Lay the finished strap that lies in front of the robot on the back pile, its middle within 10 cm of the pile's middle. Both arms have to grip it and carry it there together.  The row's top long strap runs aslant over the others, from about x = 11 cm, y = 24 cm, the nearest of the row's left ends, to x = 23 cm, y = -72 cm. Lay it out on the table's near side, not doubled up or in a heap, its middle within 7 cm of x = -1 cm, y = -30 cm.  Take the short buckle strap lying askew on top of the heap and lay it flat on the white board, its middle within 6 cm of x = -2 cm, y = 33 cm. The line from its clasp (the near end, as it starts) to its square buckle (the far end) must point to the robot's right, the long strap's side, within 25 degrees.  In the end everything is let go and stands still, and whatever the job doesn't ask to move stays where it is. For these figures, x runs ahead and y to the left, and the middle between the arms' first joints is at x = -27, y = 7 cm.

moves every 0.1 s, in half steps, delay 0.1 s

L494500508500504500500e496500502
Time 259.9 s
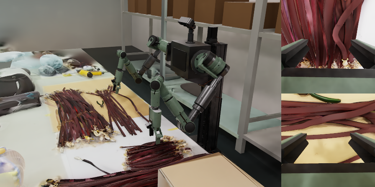C521 R446704793478597490465502594078e496684833 L522700584500600502464498593077e568676583

R499502509 L476502532499514502500e486496510
R499502509 L454506568501528503500e475494519
R499500504 L440508604502542504500e463492530
R499500504 L435510637501552506500e453488541
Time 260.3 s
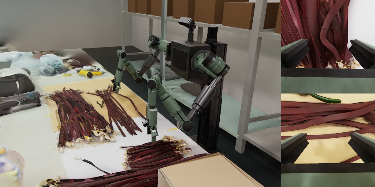C521 R446704793478597490465502594077e496684833 L516702594500600502479498598077e565676586

R498502506 L439514664499558504500e448486549
R499502504 L451516684499564504500e443482556
L469518694499568504500e443478560
L491524696501568503500e445476564
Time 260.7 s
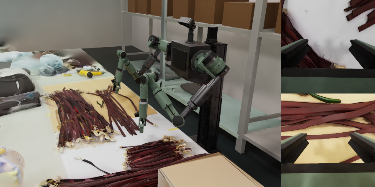C521 R446704793478597490465502594077e496684833 L504706635497600503530498595077e553672599

L511528688499566502500e448474566
L530530671496562499500e453472567
L543532649496556499500e458472563
L547532620496548499500e468476555
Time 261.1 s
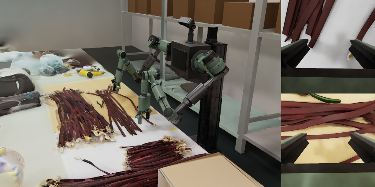C521 R446704793478597490465502594077e496684833 L509713672498600502570499572077e544668612

L545528590494538498500e475480548
L535522562497528498500e480484537
L520512535498516499500e489490519
L505504511e494494508
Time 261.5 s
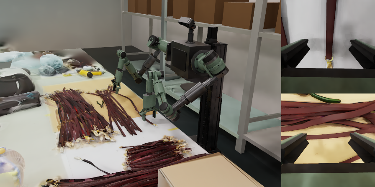C521 R446704793478597490465502594077e496684833 L517718687500600501583499556077e540665620

hold
L498498496
L498498496
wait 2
R501500498502494501500e498498503
R504500493505476503500e494494516
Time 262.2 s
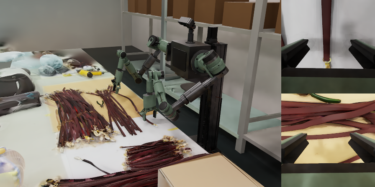C521 R446704793478597490465502594077e496684835 L517718688500600501584500554077e539664620

R512502486511454505500e489490531
R520506484516434506500e487484544
R533512486518420505500e485478555
R549522492521412502500e485474565
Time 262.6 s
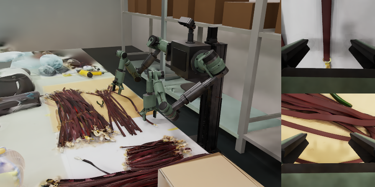C521 R450706790478597490426491567077e494681842 L517718688500600501584500554077e539664620

R563530499521408497500e484470567
R574534511522408493500e484466567
R581536523521414487500e485464565
R583534531517424485500e488464557
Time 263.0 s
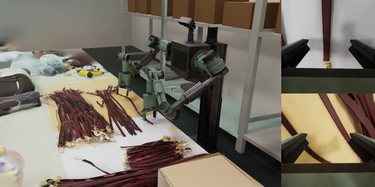C521 R465713791489599494401489503077e491675855 L517718688500600501584500554077e539664620

R574528533513436484500e493468550
R559520530509454487500e494476537
R536512522506474492500e497486522
R513506509502490497500e497494508
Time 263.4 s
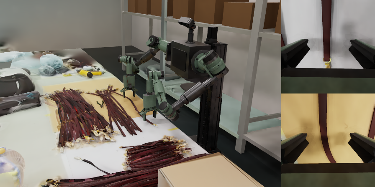C521 R478717797499600499406499467077e490670864 L517718688500600501584500554077e539664620

hold
hold
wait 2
R502500501500498500460 L500502500500500500460
R502504501500498500460 L498504499500500500460
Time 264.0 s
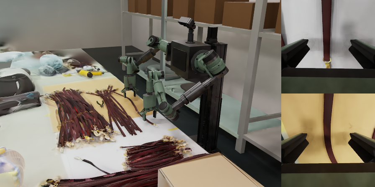C521 R478718797500600499406499466070e490669865 L517718688500600501584500554070e539664620

R502506501500498500460 L497504498500500500460
R502504501500498500476 L495504497500502500476e487484487
R502502501500498500495 L495504497500502500495e484480484
R503502499 L495502497
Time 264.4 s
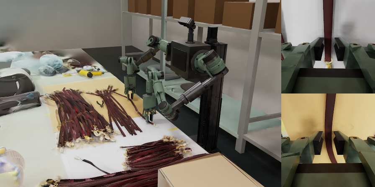C521 R479718797500600499407499464023e490669865 L516719687500600500584500554023e538663619

R503504499500498500500 L497502498
L498502499
R500506500 L501506498
R500508500 L500508500e491488492
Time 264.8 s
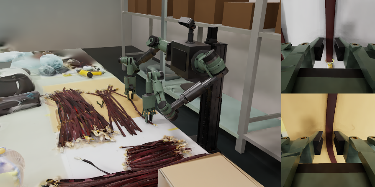C521 R479719797500600499407499464023e491669866 L516719687500600500584500554023e537661618

R500506500 L500508500e489486491
R500504500 L497504498
R500504500 L498504499
L500504500
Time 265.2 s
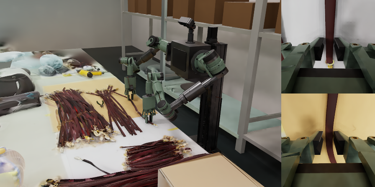C521 R479720797500600498407499463023e491669866 L516721687500600500584500554023e536660616

R500504500 L502504501
L500504500
R500504500
R500502500
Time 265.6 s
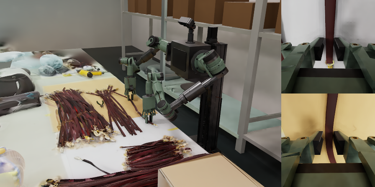C521 R479720797500600498407499463023e491669866 L516721687500600500584500554023e536660616

hold
R499500502
R499498502
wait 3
L500500500
hold
R500500500500500500476 L500500500500500500477
R500500500500500500476 L500500500500500500477
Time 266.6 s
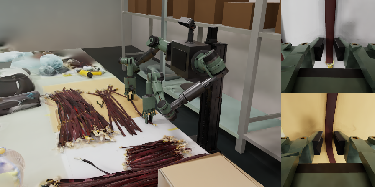C521 R479720797500600498407500463020e491669866 L516721687499600500584500554019e536660616

R500500500500498500485 L499500502500500500486
R498500503502500501487 L499500502500500500487
R497498501502502501487 L500500500500500500487
R497500501500502500487 L500500500500500500487
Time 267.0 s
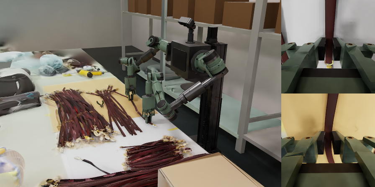C521 R480720797500600499408500461014e491669866 L515721687499600500584501554014e536660616

hold
hold
hold
hold
R500500500500500500490
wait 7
R498470499 L500470500
R498440499 L498440499
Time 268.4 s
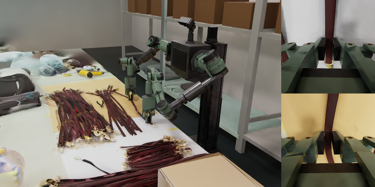C521 R480720797501600499408501461014e490669865 L516720687500600500584500554014e535659616

R471426490499502504490 L471426490498500503490
R445424482498502506490 L446424481498500506490
R426430474496502509490 L426430474498500511490e458432484
R416438470495502511490 L416436470495500511490e459430482
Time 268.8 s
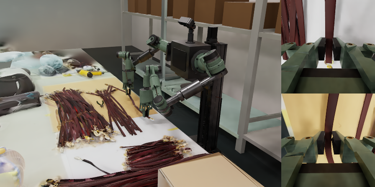C521 R470704794497600498408496460014e479665857 L506704684496600499584504553014e529650616

R412440470496502509490 L413438468495500511490
R412438470498502511490 L414438471498498511490
R412438470497502512490 L412438470498500511490
R412438470495502511490e448446480 L412438470496500509490
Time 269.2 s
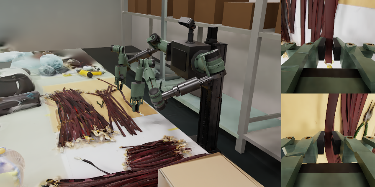C521 R452691788489599496409488460014e467657849 L488692678488599496584512553014e522637614

R417440473496502509490e452446482 L418442472496500509490
R421442474496502509490 L424444473498498511490
R438456478497502508490 L438456478497498508490
R452468485498502506490 L452468482497500505490
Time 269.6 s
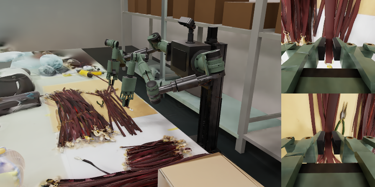C521 R438681783484598494410482461014e459649845 L473682673482598495583518553014e519628613

R465480488 L465480488
R471490490498502503490 L473488489499500504490
R472494491 L475494491
R474494492499502504490 L473494489499498502490
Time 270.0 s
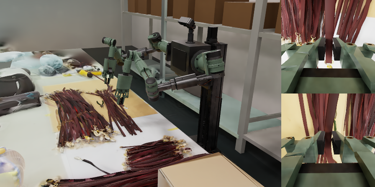C521 R430677780481598492410479461014e456645843 L465678670479598494583521553014e517623613

R474492492 L473492489498498503490
R472492491 L475492491
R484496494 L484496494
R484502494499502502490 L484500494499500502490
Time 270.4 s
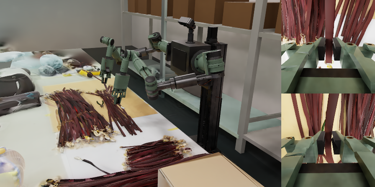C521 R425676779479597492411478461014e455644842 L461677669478597493582522553014e517621613

R478506493498502503490e504510491 L478504493
R474506492e503512488 L475508491501500503490
R474506492 L475508491
R475506491499502502490 L473506489499500502490
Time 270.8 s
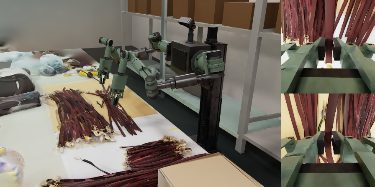C521 R420677777477597492411476461014e455645840 L456678667477597493582523552014e517621613

R478506493 L479504491
R480510494499502502490 L481508492499498502490
R478514493 L478514493498498503490
R477514492498502503490 L478516490
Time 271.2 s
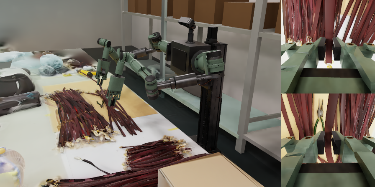C521 R415679775476597491412474461014e456646839 L451680665475596492581525552014e517621613

R478514493e505514489 L478514490
R478514493e506516484 L479514491501498503490
R478516493 L479514491
R478516493499502502490 L479516491
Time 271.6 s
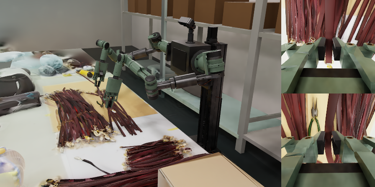C521 R410682774475596490412473461014e456647838 L446682663473596492581527552014e517621613

R478516493 L478514493
R478516493 L478516493499498502490
R480514494499502502490 L481514492
R480514494 L481514492
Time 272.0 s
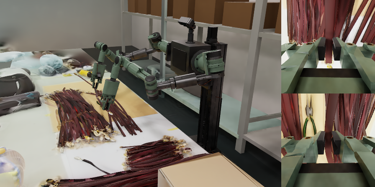C521 R405685772473596490412471461014e456648837 L441685662472596492581528552014e517621614

R478514493499502502490 L479514491499498502490
R478514493 L478516493
R478516493499502502490e504514486 L477516492501498503490
R480514494e506514484 L479514491e498496499
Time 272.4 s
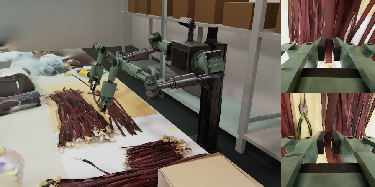C521 R401688771472595490413470461014e457649836 L436688660471595491580529552014e517622616

R481516492499502502490 L481514492499500502490
R479516491 L479514491
R477516492499502502490 L479516491
R477514494 L479516491501498503490
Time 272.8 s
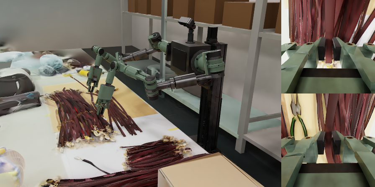C521 R397692769471595489413469462014e457651833 L433692658470595491580530551014e517622617

R480514494499502502490 L480514494
R480514494 L480514494
R478514493499502502490 L478514493499498502490
R477514492 L478514493
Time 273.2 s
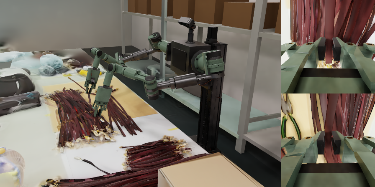C521 R393695768470595489413468462014e457651832 L428695657469595491580531551014e516622619

R478514493499502502490 L481514492
R480514494e504512486 L481514492499498502490
R489508495e506512487 L489508495
R491508496499504502490 L491508496e499492502
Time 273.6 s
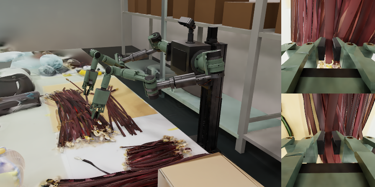C521 R388697766469594489414467461014e458652830 L424698656468594490579532552014e516622622

R487510494 L486510496e498492503
R486510496 L487508494499500502490
R486508496 L489508495
R488508497499502502490 L489508495
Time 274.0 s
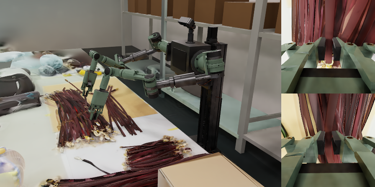C521 R386700765468594489414466462014e458653828 L421700654467594489579534551014e516621625

R489506498 L489506498
R489506498 L492506497
R491506496 L492506497501498503490e500498500
R492506497 L492506497
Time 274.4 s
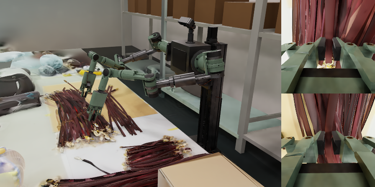C521 R383701765468594489414466462014e458653827 L419702654466593489579534551014e516621627

R494504498e506510492 L495504497
R494504498e506510492 L497504498
R497504498497502501490 L497506498
R497504498 L497506498
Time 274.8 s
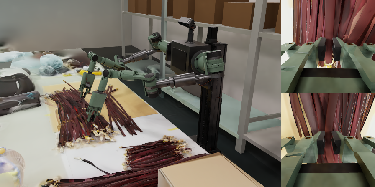C521 R382702764467594488414465462014e458654825 L418702653466593489578535551014e516621627

R497504498 L497504498
R497504498 L498504499
R496504499 L498504499
R496502499 L497504498
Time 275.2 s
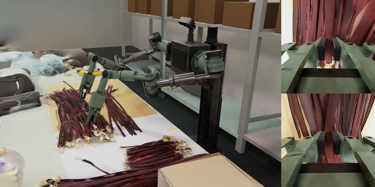C521 R382703764467594488414465462014e458654825 L417703653466593489579535551014e516621629

R497502501 L497504498
R498504499
R497504498e507508490 L498502499e497490501
R497504498e507508490 L498504499e498488503
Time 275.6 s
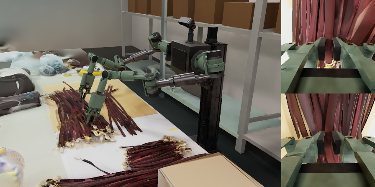C521 R381704764467594488415465462014e459654825 L417704653466593489578535551014e516621630

R497504498 L498502499
R497502498 L498504499
R497502501 L497504498
hold
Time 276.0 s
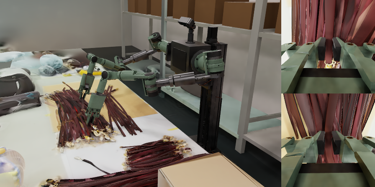C521 R381705763467594488414465462014e459655823 L416705653466593489579535551014e516620631

hold
hold
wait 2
R498500499499502502516 L500500500500500500516
R498500499499502502516 L500500500500500500516
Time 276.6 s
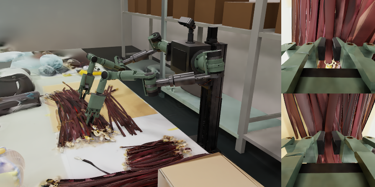C521 R380705763467594488414465463014e459655824 L416705653466593489578535551014e516620631

R500500500500502500515 L500500500500500500515
R500500500502496501505 L499500502499502502505
hold
hold
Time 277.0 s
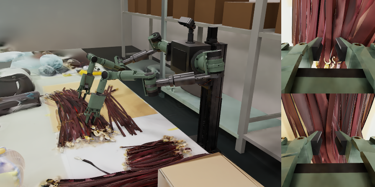C521 R380705763466593488413464465027e459655824 L416705653465593489578535552028e516620631

hold
R505474503 L506474502
R511448505 L512448503
R513434528 L534434503
